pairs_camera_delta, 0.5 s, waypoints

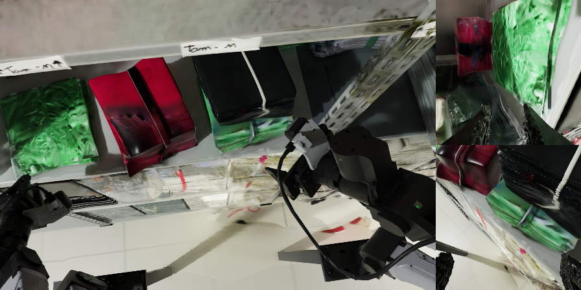R 134 17 646, -58 -26 78, 65 -72 24, 94. L -415 85 716, -15 -71 69, 17 67 72, 31. Camera 824, 0 -32 -95

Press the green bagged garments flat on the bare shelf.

R: position x=+0 y=+0 z=+0 rotation rx=-0.1 ry=+0.0 rz=+0.0 | L: position x=-1 y=-1 z=-2 rotation rx=+0.5 ry=-0.5 rz=+0.1 grip=+1
